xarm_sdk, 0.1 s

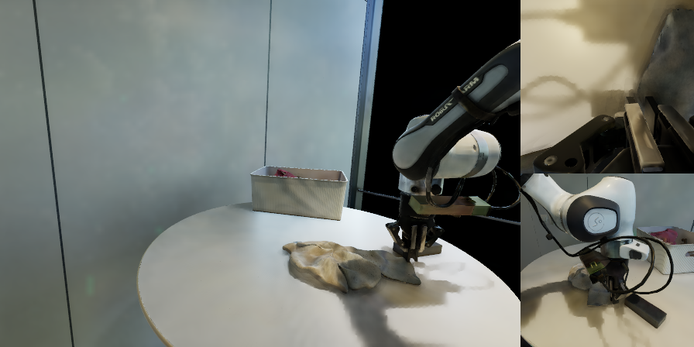R 268 -253 24, 1 -2 -100, 68 73 -1, 13. Camera 110 407 315, 74 -66 -16, -66 -75 3
arm.set_servo_cartesian([268.1, -252.6, 24.3, -179.7, 0.9, 136.9])
arm.set_gripper_position(126)

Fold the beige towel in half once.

arm.set_servo_cartesian([266.7, -250.3, 19.2, -179.7, -0.1, 137.0])
arm.set_gripper_position(0)
